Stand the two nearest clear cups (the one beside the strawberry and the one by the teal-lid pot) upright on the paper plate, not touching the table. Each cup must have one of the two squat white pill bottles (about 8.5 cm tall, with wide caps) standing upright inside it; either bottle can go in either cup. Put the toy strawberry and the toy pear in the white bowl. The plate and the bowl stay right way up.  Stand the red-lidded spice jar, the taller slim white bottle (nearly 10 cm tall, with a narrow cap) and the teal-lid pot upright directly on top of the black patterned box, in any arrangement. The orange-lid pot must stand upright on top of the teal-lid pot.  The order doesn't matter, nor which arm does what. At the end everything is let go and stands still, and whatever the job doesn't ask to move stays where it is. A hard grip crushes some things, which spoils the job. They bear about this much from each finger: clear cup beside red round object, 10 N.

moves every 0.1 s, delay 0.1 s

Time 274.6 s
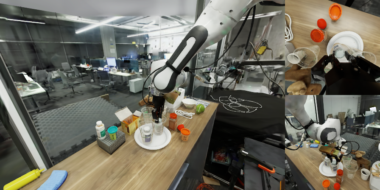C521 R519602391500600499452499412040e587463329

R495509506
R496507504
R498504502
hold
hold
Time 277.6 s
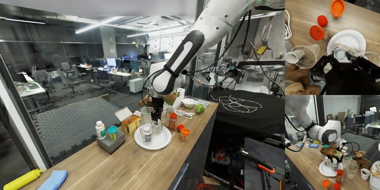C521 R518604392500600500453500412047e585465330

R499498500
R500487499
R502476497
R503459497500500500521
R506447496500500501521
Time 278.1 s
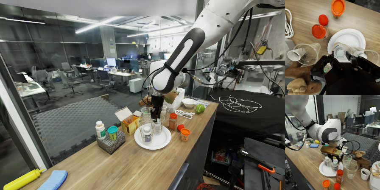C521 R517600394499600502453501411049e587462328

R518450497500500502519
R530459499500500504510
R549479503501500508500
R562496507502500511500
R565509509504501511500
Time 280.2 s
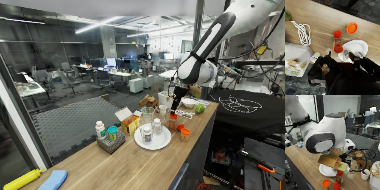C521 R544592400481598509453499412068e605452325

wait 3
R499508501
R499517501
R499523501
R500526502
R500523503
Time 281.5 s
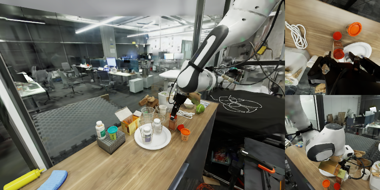C521 R543601399480598509453498412068e603457331

R501500504
R501500503
R501501503
hold
hold
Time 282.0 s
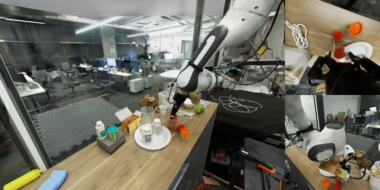C521 R543601400481598509453499412068e603457331

hold
hold
hold
hold
hold
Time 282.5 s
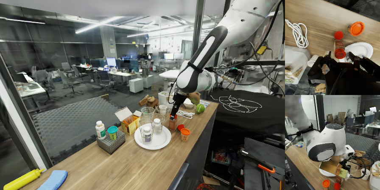C521 R543602401481598510454500411068e602457331

R500499499500501500460
R500499499500501500460
R500499499500500500460
R500499499500500500460
R500499499500500500460
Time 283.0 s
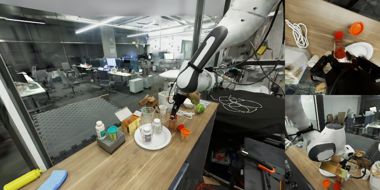C521 R543602401481598510454500411044e602457331

R500500499500500500460
R501500499500500500460
R501500499500500500460
R501500499
R501500499
R501500499
R501500499
R498492500
R495485502
R495467502
R496451502
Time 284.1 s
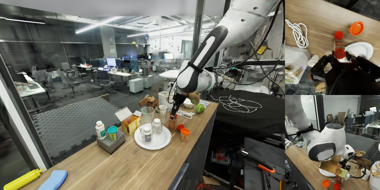C521 R543600401481598510453500412044e603455329

R497435501500501500490
R499426499
R495428496499502500490
R490434493
R477445490499503501490
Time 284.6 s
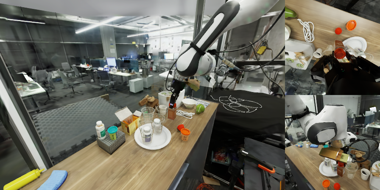C521 R541578402483598511453501412044e605448319

R465454488499503501490
R449465487498503501490
R437472486
R424479487499502501490
R414485489499502501490
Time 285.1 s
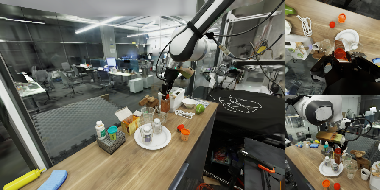C521 R524565397482598511450501414044e603446313

R407492490499503500490
R403498491498503500490
R401502492498504500490
R401504494499504500490
R403506495499504500490
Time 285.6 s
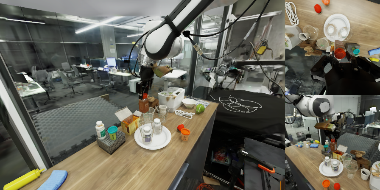C521 R491561389482598512446500416044e590453317

R404508495499503500490
R411513496
R418517497499503500490
R431525499
R441531500
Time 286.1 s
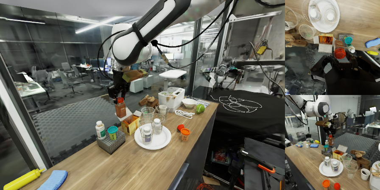C521 R461565384483598511444500417044e573468321

R455539501
R466544502500501500490
R478540503
R485535503
R489525504
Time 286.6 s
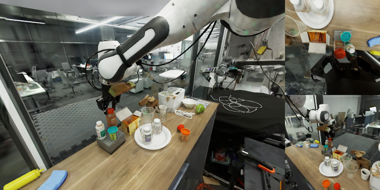C521 R451582382485598511443500418044e563482322

R490517504
R491511504
R492508504
R492504503
R492502503
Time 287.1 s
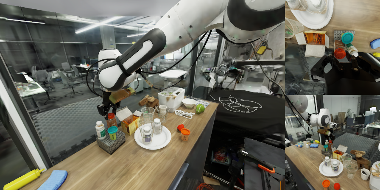C521 R451586382485598511442500418044e562485323

R492501503
R492500503
R492500503
R493501502
R495501502
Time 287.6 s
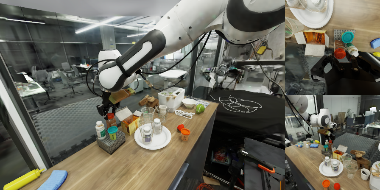C521 R450586383484598511442500418044e562486323

R497501501
hold
hold
hold
hold
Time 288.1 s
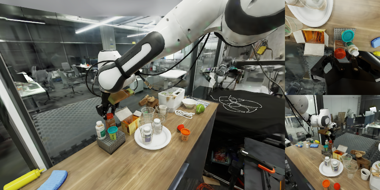C521 R449586383483598512442500418044e561487323

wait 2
R501500499500501500514
R501500499500501500514
R501500499500501500514
R501500499500500500508
hold
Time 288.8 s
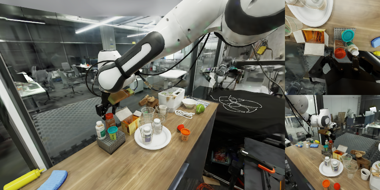C521 R449586383483598512442500418058e561486323

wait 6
R504489496
R508477494
R515468493499500499516
R521463492499501499516
R540471492498501498513
R557481493498501498505
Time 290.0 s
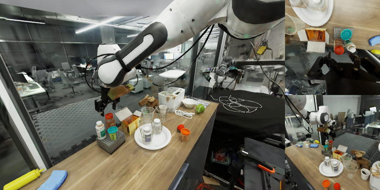C521 R451578383482597514442501418075e565479322

R578495494497500498500
R592505494497500498500
R603513491497498497500
R606517488497497497500
R606518484497497498500
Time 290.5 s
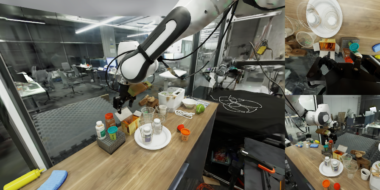C521 R483582385486598512440501420074e579463321

R604518482497497498500
R601519481497497499500
R599519481497496499500
R596520481498496499500
R593521481498496499500
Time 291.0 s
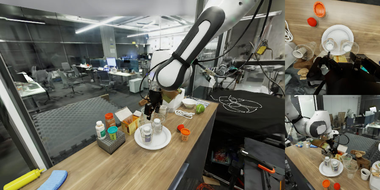C521 R517591383489599509440501420074e592453320

R587521482498496499500
R581521484499496500500
R568520487499497500500
R557518489500497500500
R539516491500496500500
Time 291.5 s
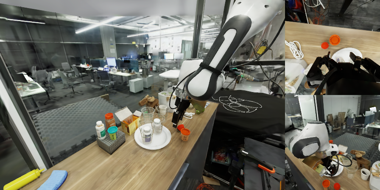C521 R549602378491599507439500421074e601450320

R526514494500496501500
R511508497500496501500
R502504499501496501500
R497501501501496501500
R495501502500496501500
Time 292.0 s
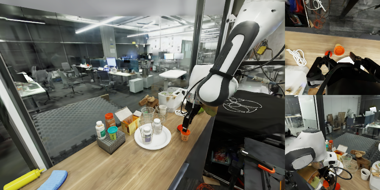C521 R556605376491599507439500421074e603450322

R495501502500496501500
R495501502500496501500
R495501502500497501500
R495501502
R496501502
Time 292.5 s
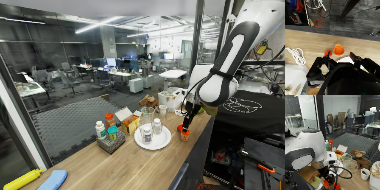C521 R556605376490599507442500419074e604450322

R497501502
R498501502
R498501501
hold
hold
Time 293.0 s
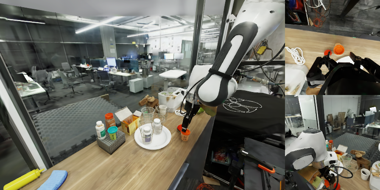C521 R555606377490599507442500418074e603451323

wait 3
R500507500
R501515500
R500521500
R501525501
R500522501
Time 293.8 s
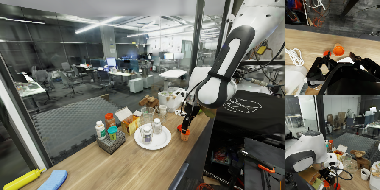C521 R555610376489599506442499419074e602453325

R500518502
R500511503
R500505503
R500502503
R501500503
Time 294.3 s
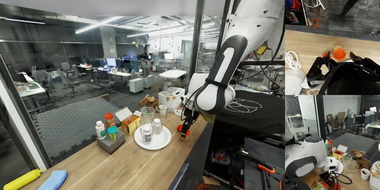C521 R555614376489599506442498419074e600456328

R501500502
R501500501
R501500501
hold
hold
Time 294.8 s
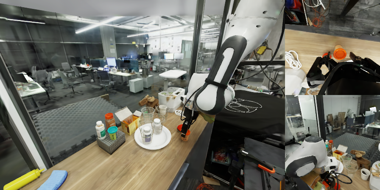C521 R555614377490599507442499418074e600456328

hold
hold
hold
hold
hold
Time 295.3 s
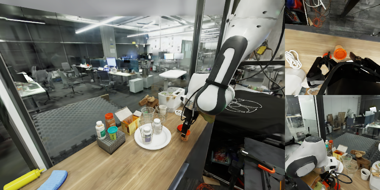C521 R555614377490599507442500418074e599456328

hold
R500500500500500500460
R500500500500500500460
R500500500500500500460
R500500500500500500460
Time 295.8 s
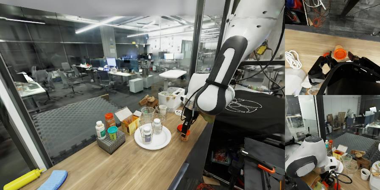C521 R555614377490599507442500419053e599456328

R500500500500500500460
R500500500500500500460
R500500500500500500460
R500500499500500500460
hold
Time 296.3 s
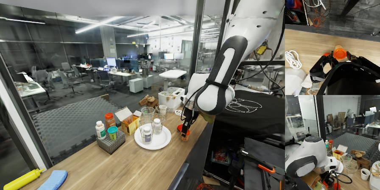C521 R555614377490599507442500419051e600455327

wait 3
R501491498
R502482497
R498466496
R495451494
R488442490
R484438487
R474443482
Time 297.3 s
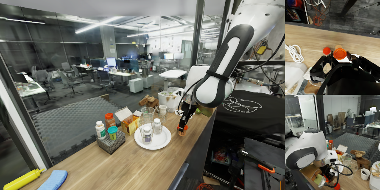C521 R549602378489599508443500418051e602450321

R466449478
R452457473
R440462472
R428467473
R421471477
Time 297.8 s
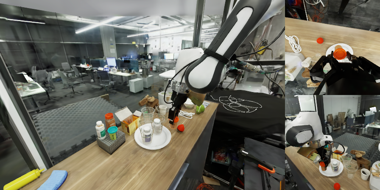C521 R527585369488599509442500418051e600445310

R418475484
R415480490
R413486497498500498490
R411491501498500497490
R410496505498500497490
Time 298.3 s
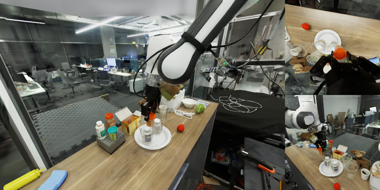C521 R498577364488599509442500418051e591449310

R408498508498501497490
R413502511498501498490
R418505512498501498490
R430510512498500498490
R440514512498500497490
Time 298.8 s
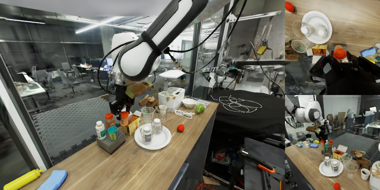C521 R466576365488599508442500418051e575463316

R456518510
R469520509
R482520507
R490517506
R496512505
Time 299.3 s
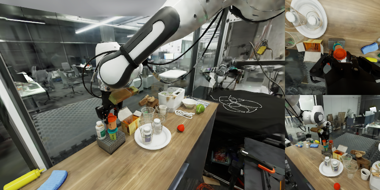C521 R457583367489599507442500418051e567473319

R498508504
R499503502
hold
hold
hold
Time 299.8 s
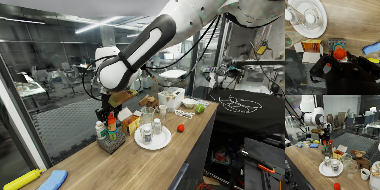C521 R456585367489599507442500418051e565476319

R500500501500500499514
R500500501500500499513
R500500501500500499513
R501500500500500499507
hold
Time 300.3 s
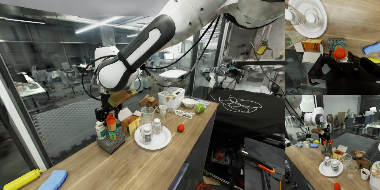C521 R456584368490599507442500419064e565476319

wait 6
R502489498
R505479497
R511469498500501500518
R517461498499502499518
R534462503498505499515
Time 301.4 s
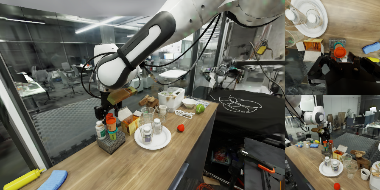C521 R457578369491599509441502419078e568472319

R550468507498507499507
R571478513497511499500
R586486516496514498500
R595493517495517499500
R597496517495519500500
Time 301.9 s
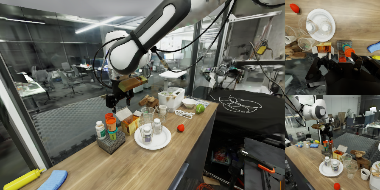C521 R476572378496600509432503427082e576463318

R596499515495520501500
R595501514496521501500
R593502513496522502500
R592504512496522502500
R590505513496521502500
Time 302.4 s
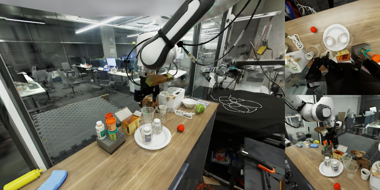C521 R510574389501600504415503447082e589453318

R589507513497521502500
R582508512497518503500
R576508511498516503500
R563507508498512504500
R554505505499509504500
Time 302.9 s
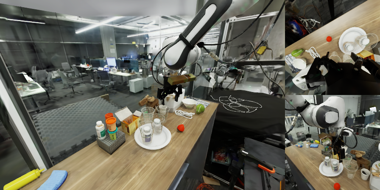C521 R544579399504600500405504469082e599449318

R540504502499506504500
R530502499500503504500
R517500496500501505500
R508498493500500505500
R503497492500499505500
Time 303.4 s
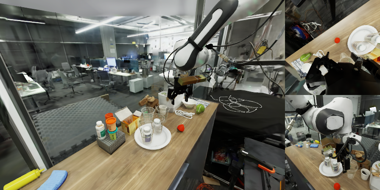C521 R553581401504600500404504474082e602448318

R501496492500499504500
R501496492500499504500
R501496492500499504500
R502497493501499504500
R502497495
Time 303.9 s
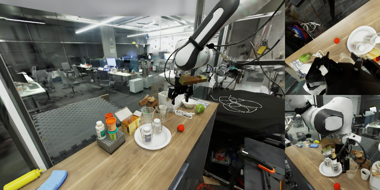C521 R553580400501600500404501473082e603447317

R501498496
R500499498
hold
R498501501
R498502502
